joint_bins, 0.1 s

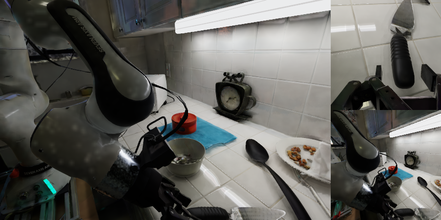R joints -23 10 -36 -136 106 154 40, 323 -494 42, 62 -35 -70, -29 -93 21, 61. Camera 168 -686 395, 46 80 -38, 85 -53 -8

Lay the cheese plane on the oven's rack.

128 128 128 128 128 128 128 180
